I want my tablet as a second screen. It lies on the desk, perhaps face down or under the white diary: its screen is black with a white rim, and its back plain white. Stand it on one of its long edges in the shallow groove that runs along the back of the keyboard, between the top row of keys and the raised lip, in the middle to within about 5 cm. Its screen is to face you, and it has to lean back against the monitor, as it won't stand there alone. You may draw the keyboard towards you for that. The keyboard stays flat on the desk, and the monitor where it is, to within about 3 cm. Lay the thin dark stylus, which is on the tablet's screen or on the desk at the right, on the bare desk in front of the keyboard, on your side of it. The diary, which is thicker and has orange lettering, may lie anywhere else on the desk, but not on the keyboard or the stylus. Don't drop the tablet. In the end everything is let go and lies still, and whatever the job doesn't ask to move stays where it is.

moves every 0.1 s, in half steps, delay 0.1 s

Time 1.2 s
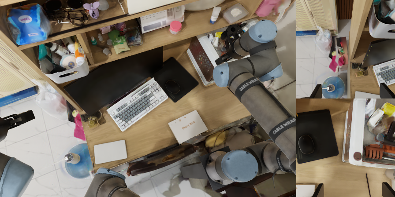C568 R591710387501597525587487547088 L393647294484587546593499536087

R613680476478490493500
R641720446474488495500
R607666452480490497500
R627696421476490499500
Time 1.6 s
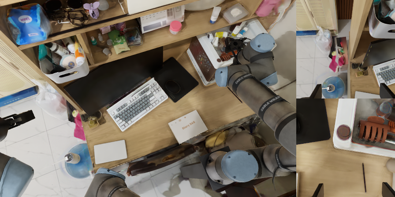C568 R606734383503599515584489552088 L393647294484587546593499536087

R632708393474488503500
R607668408480490503500
R602664393480490505500
R584642396484492505500
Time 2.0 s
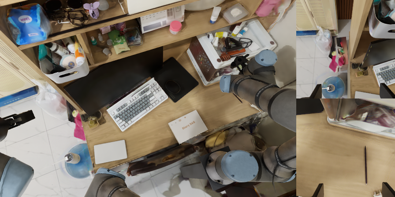C568 R620756373502600506582495557088 L393647294484587546593499536087

R565614409486494503500
R544578434490496503500
R526548457494498502500
R513524477
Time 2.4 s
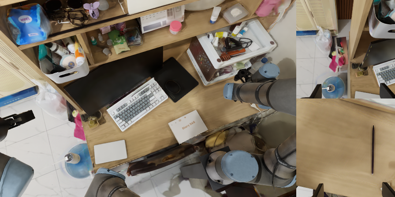C568 R628769363501600500581499559088 L393647294484587546593499536087

R507512488
R502506494
R502504498
hold
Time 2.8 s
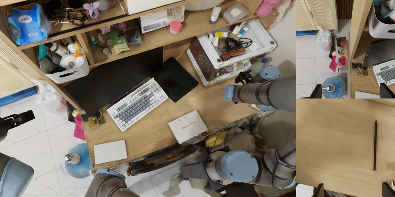C568 R628770362501600500581500559088 L393647294484587546593499536087

hold
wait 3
R503510514
R516542545
R532586582
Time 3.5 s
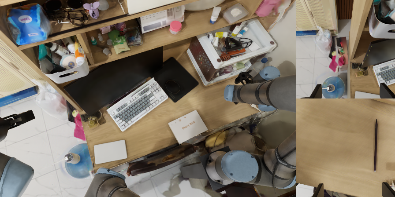C568 R629771362500600500581500559088 L393647294484587546593499536087

R546632609
R554660615
R549650597
R536612566
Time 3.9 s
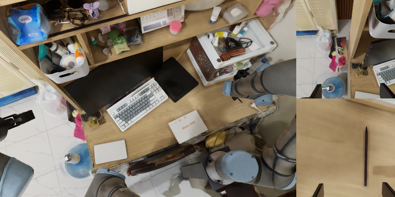C568 R634786375500600500581500559088 L393647294484587546593499536087

R522572539
R513538521
R505518510
R504508506
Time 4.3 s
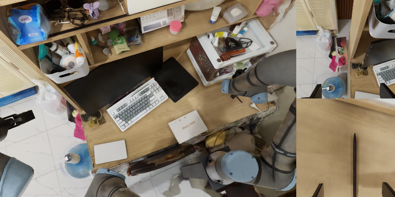C568 R637795379500600500581500559088 L393647294484587546593499536087

R502502504
R500500502
hold
hold
